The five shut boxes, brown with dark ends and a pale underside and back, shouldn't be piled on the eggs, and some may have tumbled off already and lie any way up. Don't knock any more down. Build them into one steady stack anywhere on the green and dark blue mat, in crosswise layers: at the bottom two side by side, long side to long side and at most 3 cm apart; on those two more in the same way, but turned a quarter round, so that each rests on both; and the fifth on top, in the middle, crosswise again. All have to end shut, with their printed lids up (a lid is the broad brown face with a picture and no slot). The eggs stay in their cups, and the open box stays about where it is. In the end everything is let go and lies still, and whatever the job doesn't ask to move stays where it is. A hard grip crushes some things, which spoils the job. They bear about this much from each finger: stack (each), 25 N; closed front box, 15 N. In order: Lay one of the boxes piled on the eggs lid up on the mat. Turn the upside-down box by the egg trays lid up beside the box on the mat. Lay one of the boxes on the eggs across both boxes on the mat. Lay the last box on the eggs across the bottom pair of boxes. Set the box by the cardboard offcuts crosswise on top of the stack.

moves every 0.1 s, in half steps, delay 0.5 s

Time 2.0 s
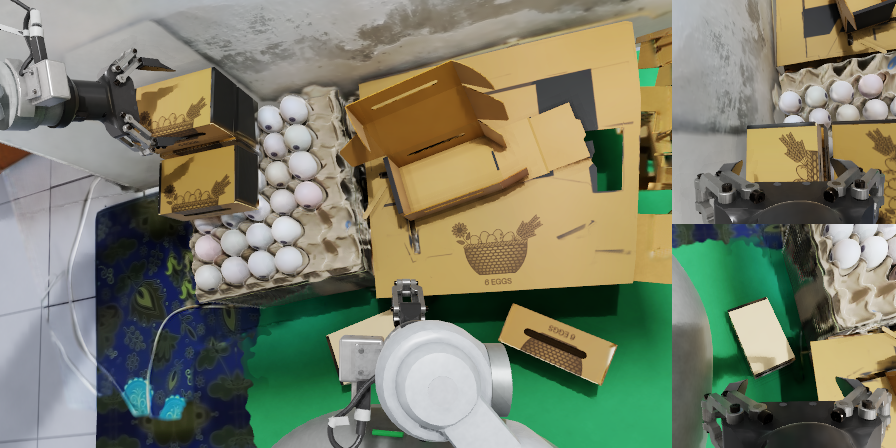C564 R438688256464593511497487599097e520641182 L374651340524592531505531405097e335529246

R449584493496492496500e459494532
R470574503
R480554500
R486538497
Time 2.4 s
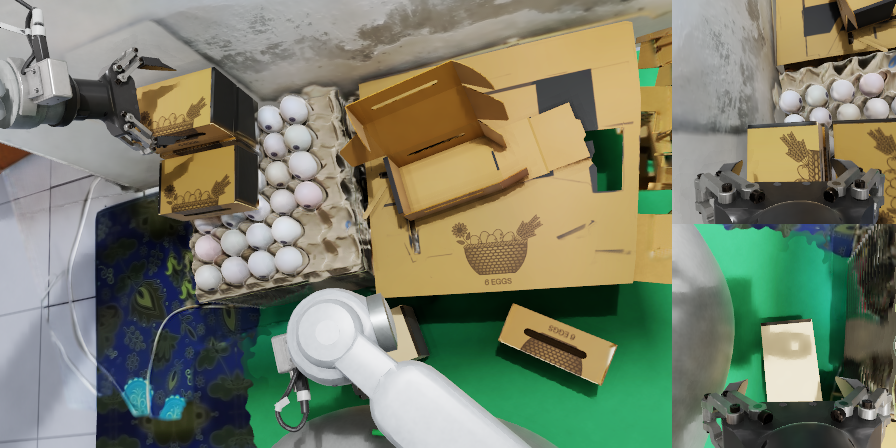C564 R419706251474596494469498595097e510640199 L374651340524592531505531405097e335530246

R491520495e499496510
R496506496e505496512
R504502502
R506504501
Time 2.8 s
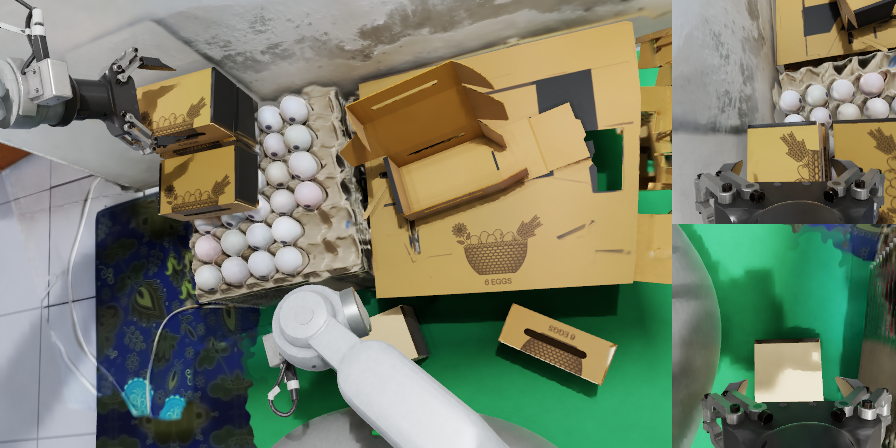C564 R412721252476597492466500594097e502640204 L374651340524592531505531405097e335529246

R504502500
hold
hold
hold
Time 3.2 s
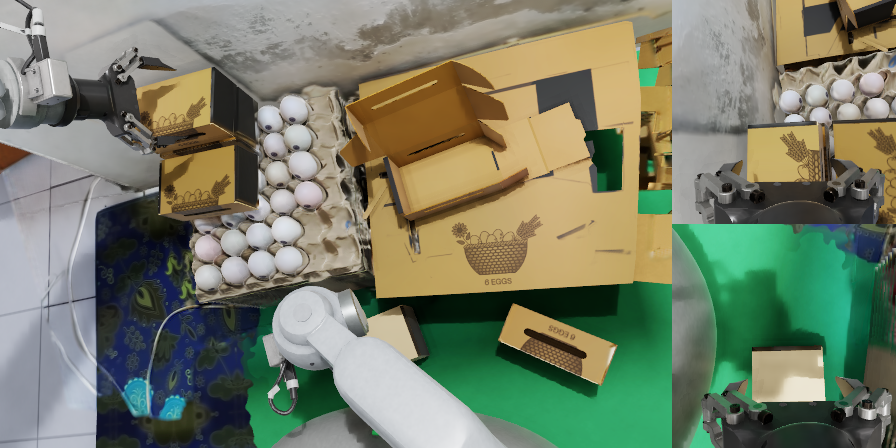C564 R410723251475596491466500594097e500639204 L374651340524592531505531405097e335529246

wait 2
R500504500 L500504504
R500506500 L503510506
R500508498 L503512506
R500508496 L500514504
R498508496e509494513 L501512506
R498508498e510492517 L501512506
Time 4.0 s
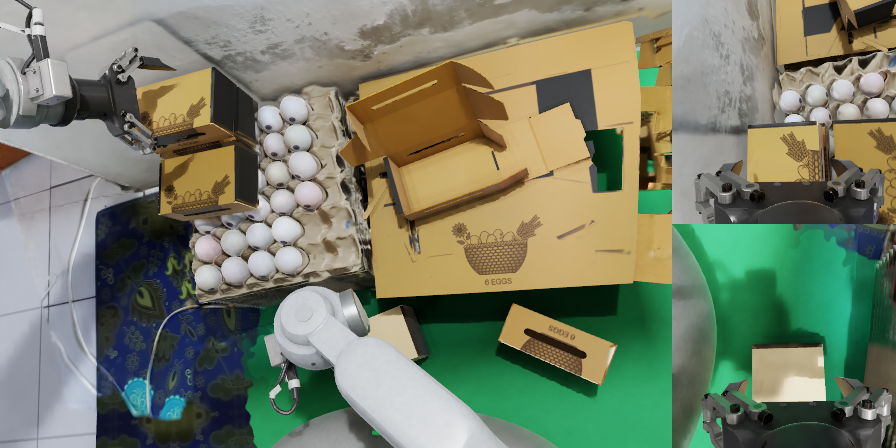C564 R411723251476597491466500594097e500639204 L374651341524592531504531405097e336530246

R506510501 L501512506
R504510498 L503514506
R500508498 L503514506
R500508496 L503512506
